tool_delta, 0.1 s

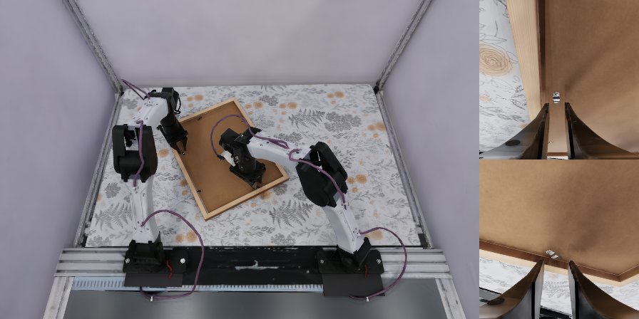R 37 926 422, 1 100 -1, 60 0 80, 26. L -244 927 571, 0 100 1, 84 0 54, 15. Camera 959, -2 87 49, 100 2 0

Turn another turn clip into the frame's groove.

R498501516500501500501 L497497515501498499499
